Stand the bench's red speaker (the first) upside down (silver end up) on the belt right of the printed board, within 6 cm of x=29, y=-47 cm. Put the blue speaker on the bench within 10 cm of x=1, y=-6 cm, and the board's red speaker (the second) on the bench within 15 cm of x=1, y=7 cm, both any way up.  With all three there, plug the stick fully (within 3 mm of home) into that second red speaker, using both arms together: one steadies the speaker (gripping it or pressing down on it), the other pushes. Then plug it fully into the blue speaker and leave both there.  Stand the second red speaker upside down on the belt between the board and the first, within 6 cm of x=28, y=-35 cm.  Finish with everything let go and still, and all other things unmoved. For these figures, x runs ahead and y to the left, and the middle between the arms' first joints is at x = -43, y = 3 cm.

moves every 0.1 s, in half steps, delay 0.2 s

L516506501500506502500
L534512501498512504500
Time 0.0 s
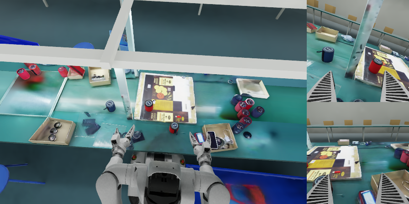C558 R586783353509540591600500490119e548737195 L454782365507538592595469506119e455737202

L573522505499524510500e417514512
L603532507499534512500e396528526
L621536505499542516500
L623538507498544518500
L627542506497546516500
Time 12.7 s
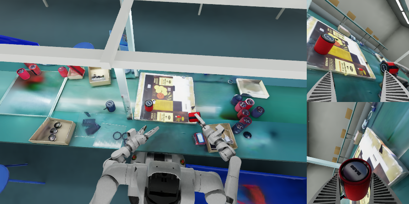C558 R591793392462530587543590488078e595773243 L499793372561531573572440465119e415753231

R612498578487506427490 L376518546513506559500
R614496578487506427490 L374518546511508557500
R618496578487506427490 L376520546511508553500
R622496577487506429490 L376520554507510537500e461468540
R622496577488508433490 L379520559504510522500e468474541
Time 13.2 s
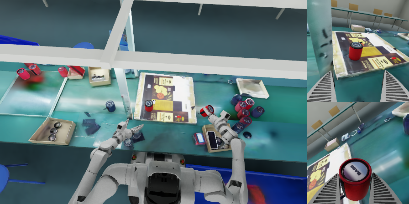C558 R622798411499558581589537474077e611767263 L465799384541552575590490457119e399743242

R619508575491506451490 L376516570505508510500
R615516576497504468490 L378514571504508504500
R609532570501504484490 L374512574504508502500
R598540565 L374510576504510502500
R575548547 L376510576504510502500
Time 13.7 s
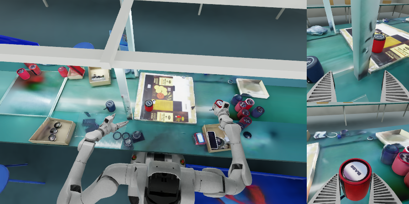C558 R646805426524560576595500470077e617761280 L438805396543555571587498450119e392738253

R551550531 L377508578504510504500
R522550516 L382502575504508504500
R509542507 L388494573506506503500
R503526506 L413488560506506501500
R500516504 L434482550506504501500
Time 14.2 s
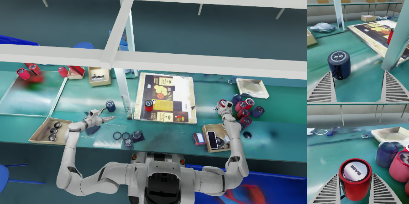C558 R659819434526559576595499469077e615760288 L408813412549556567582497442119e388735275

R500506504 L463478534506502503500
L486480517506500501500
R500500502500500500538 L498490504
R500498502500500500538 L498496502
R500500502500500500534 L500496502
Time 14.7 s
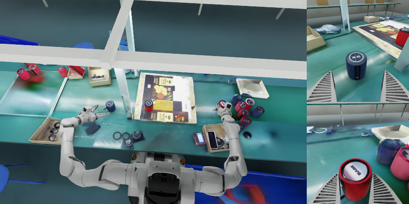C558 R659822434526559576595499468079e614761289 L400811418550555567581499441119e389734286

R500502500500500500508 L500496502
hold
hold
hold
hold
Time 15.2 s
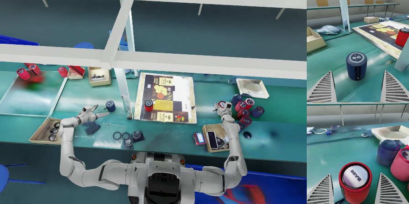C558 R660821435526559576595499468114e614761289 L400811418550554567581499441119e389734287

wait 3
R497486488 L509508513
R492470479 L517518527
R488448457 L526528546
R483436443 L530532562
R480434438 L530524560502498500493
R476438436 L525512554504498500493
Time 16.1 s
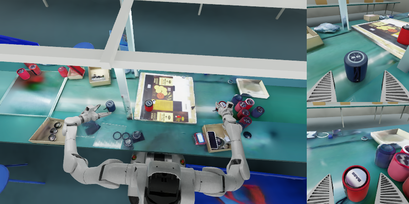C558 R658809429526558577595500468114e617760282 L405819424550556566580499440119e392737293

R481452446 L522514540502500500479
R484470457 L519516534502500500484
R490490477 L514508525502500500460
R495500488 L510504517502500498460
R497502494 L503500506500500500460
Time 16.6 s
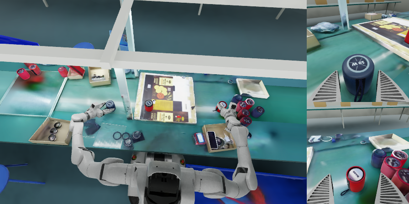C558 R654797419526558577595500468114e621758274 L409823433550555567580500441086e396741302

R500500500 L500500500500500500460
R500500500 L500500500500500500460
L502498500500500500460
hold
hold
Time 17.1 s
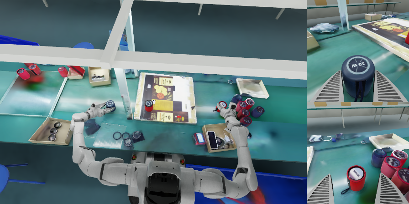C558 R654797419526559577595499469114e622758273 L410822434550554567580500440077e397741304

hold
hold
hold
hold
L496488496
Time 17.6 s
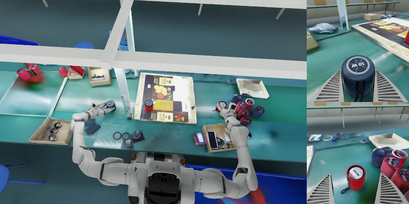C558 R654798419526559576595499468114e622758273 L410823434550555567580500440077e396741302

L493476491
L499464462
L506458435500504500490
L519480406496508500490
L528496393496508500490
L535502382496508500490
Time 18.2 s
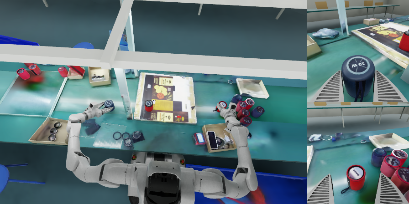C558 R654798418526559576595499468114e622758273 L410812427551553568580501440077e392738291

L539506374494508501490
L540508366494508501490
L544506363494508499490
L557506372496508498490
L570504385496510498490
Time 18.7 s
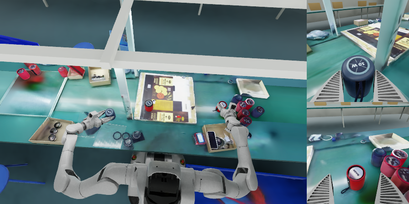C558 R654798418526559576595499468114e622758273 L417806401554553565576502435077e387732266

L595506415496510498490
L613508443498510498490
L627506462498510500490e512514477
L632504470498510500490
L634500476500510500490
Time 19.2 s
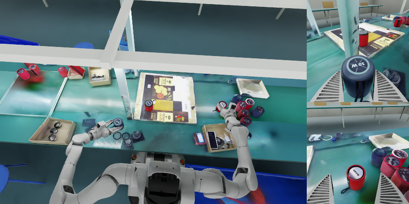C558 R654798418526559576595499468114e622758273 L439806381560553560571500429077e389730249

L633498478500512500490
L633500480500510500490
L631498486502510500490
L634498490502508500490
L632498496502506502490
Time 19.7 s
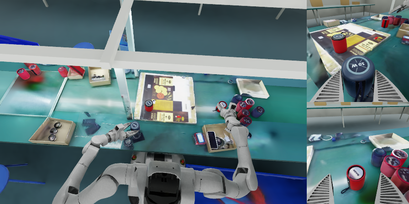C558 R654798418526559576595499468114e622758273 L472807374565554554565498424077e391734251

L632496498504506502490
L631494502504506500490e526564560
L629494504504504500490e536572565
L629490510504504500490
L630488512506504499490
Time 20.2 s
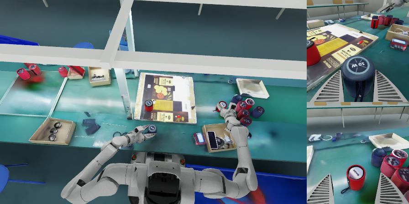C558 R654798418526559576595499468114e622758273 L506810370567555550561498421077e394746264

L628486514506504499490
L632484512506504499490
L632486514506504499490
L630490514
L628492512504502498490e609556552
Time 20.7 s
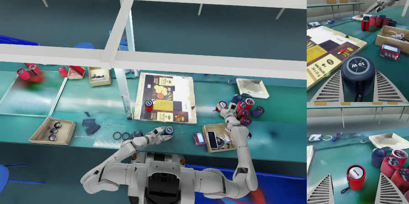C558 R654798418526559576595499468114e622758273 L539812368569555547557498418077e410764281

L603506511
L579522509
L543534508
L519536508
L505526508
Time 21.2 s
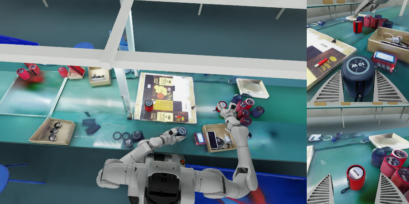C558 R654798418526559576595499468114e622758273 L563817368570554547556499417077e429774290

L504516502
L506506497
L506500497
L506498497500502500539
L506498499500502500539
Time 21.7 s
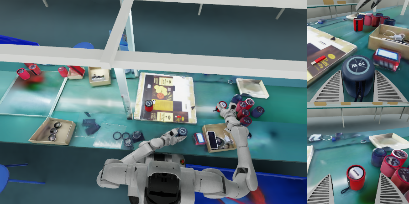C558 R654798418526559576595499468114e622758273 L564822369570554548557499418077e430775290

L504498498500502500534
L504500498500502500509
hold
hold
hold
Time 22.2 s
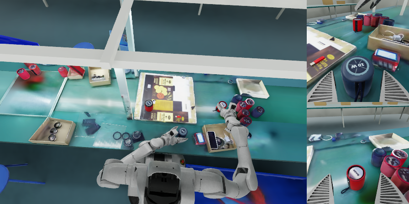C558 R654798418526559576595499468114e622757273 L565821369570554547556499417114e429774290

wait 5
R482498498498488500500 L489488493
R463496495496478498500 L481476488
R427496489490456497500 L460450476
R398494483484438495500 L446434463
R388490480479428494500 L428438479500492500500
R388490478479424492500 L415450498500486500500
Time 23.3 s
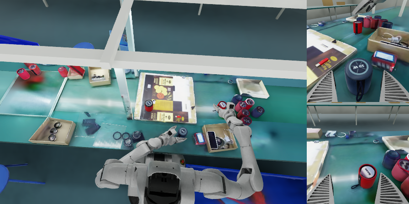C558 R638795418503563577600498498114e628750273 L558812366570553547556500417114e425773287

R409474488485434493500 L404468525500478498500
R424460503491444495500e506472562 L398480546500474498500
R421460509493448495500e491494573 L397486558500470498500
R408472504489448495500 L399484563500468496500
R402488505487450485484 L404494569500462496500
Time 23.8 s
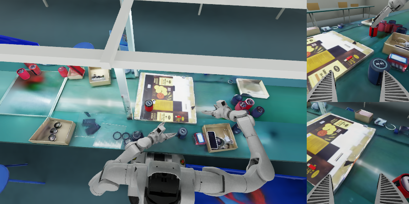C558 R614797412468575558587498550114e634736281 L535804374561552560569501428114e418770276

R399492511488452475484 L407502577500456498500
R386508508485454467472 L405510585500452498500
R378518507485454463482 L404514591500448498500
R372524506482452461471 L410514589502448498505
R370526506482452461482 L418508588502452496505
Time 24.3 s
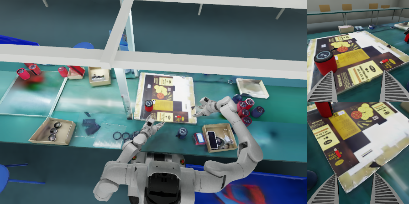C558 R590805407468591527557496582081e626736304 L510803394536551578591501458114e425774268

R376524509485456463473 L442504566502466496500
R380528505485456463484e386454611 L456500550502474498500
R408518506487468473485e405454583 L478498526502486498500e531508505
R435498516494476482495 L493494511
R467496511497488492500 L500496502
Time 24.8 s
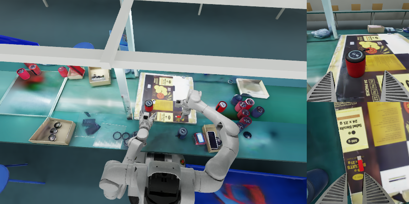C558 R563817404495600502521500598036e605731329 L494806410510550586599500488119e439779270

R486500503 L496498502
L496498502
L496498500
hold
hold
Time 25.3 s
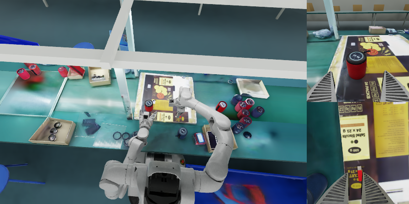C558 R556817406500600500514500599031e596728335 L494806411510550586599500489119e441779270

hold
hold
hold
R500512504500496498500 L502506518
R501524510502492498500 L501514534
R497538514502488500500 L504526560
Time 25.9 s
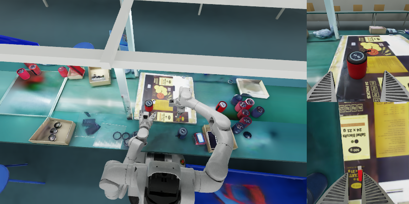C558 R556817406500600499513501599031e596728335 L494806411510550586599500489119e441779271

R497550514500486500500e484500505 L507532576
R499546508498492500500e487492507 L506528570502500500494
R497522512 L505520558502500500494
R497512510 L504518546500500502482
R496516500 L506516542500500502486
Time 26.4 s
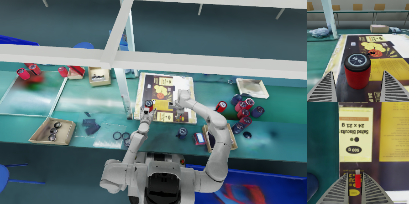C558 R557827409501600499505501600031e594728336 L495814426510550586599499489112e443780281

R496514496e500486504 L505510530500500500460
R496510496e503480506 L506506518502502500460
R499496508502500500476 L505500508502502500460
R499498506502500500476 L502498500500500500460
R498500502502500500482 L504498496500500500460
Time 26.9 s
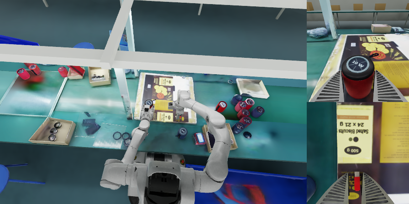C558 R557829408501600499505501600024e593727337 L495817432509550586599500489076e444779286

R498500500500500500487 L502498496500500500460
R500500500500500500488e503484506 L502498496
R500500500500500500488e503484506
R498496504
hold
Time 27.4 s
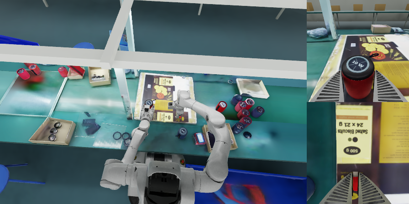C558 R557829409501600499505500600013e593725337 L495816432509549586599500489076e443779286

hold
hold
hold
hold
hold
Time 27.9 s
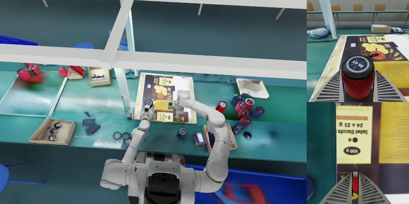C558 R556829409501600499505500600013e593725337 L495816432509549586599500489076e443779286

hold
hold
R500490500 L502488500500502500490
R500478500 L502476498
R494460501503508508490 L514466483500520500490
R488446501503516514490 L525462468500536500490
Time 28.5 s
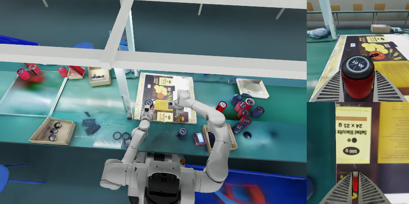C558 R556828409501600500505500600013e594724337 L496815431510550586599500489076e441779286

R475448510511536531490e566490472 L535474447502556502490
R459458516519552549490e586522448 L546490430502570502490
R467472511519558552490 L541496424504574504490
R474490500515560553490 L541494426504574504490
R473502488507558554490 L533498425504574504490
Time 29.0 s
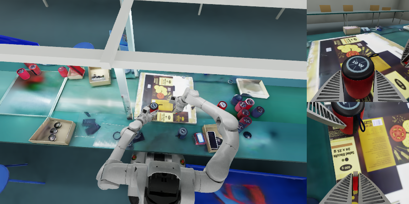C558 R544812415470594518537494593013e607726329 L509808416551548571581499442076e419769288

R476512478501556552490 L523496428504574504490
R473510470487556557490 L494502414504574502490
R470510463478554562490e507588405 L464504409504572502490
R473504464472554565490e499584406 L452522420504558502490
R468512453466552567490 L456532440504544502490
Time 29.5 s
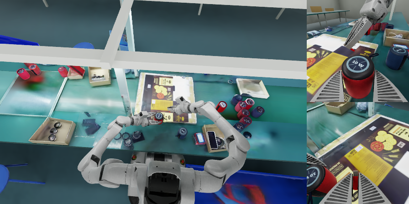C558 R536805417444572541573519566013e618743309 L515810394583548529533500406076e402753296

R468508457466552569490 L473542468504524500490
R470502463468554569490 L488546495504508500490
R470502463468552565490 L498534502
R468500463468550563490 L500518502
R473502470476536548490e456552410 L500504504e499492512
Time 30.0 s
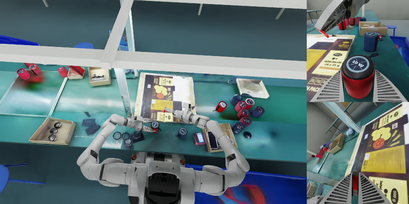C558 R528799411431544557564575519013e616759286 L508820382587549507507501400076e402749302

R480506474485524534490e458540434 Le495486512
R486504483492512517490 L494496505502502500540
R493504491497504506490 L495496507502500500540
L498496504500500500536
L498498502500500500510
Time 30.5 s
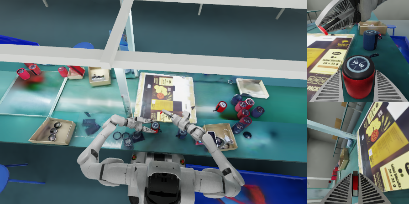C558 R524798407434533568539592494013e609769269 L508822382587549507506502400105e402749304

R500496500
R500496500
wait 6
L492488499
L482478498
L461456496
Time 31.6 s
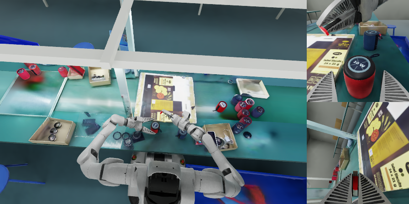C558 R524798407434532568539592494013e609769269 L508821383587548507506502400115e401748303

L447440493
L454442498498492496492
L468450501493484491492e467458467
L501472508488466479473e479488450
L524486522487452473478
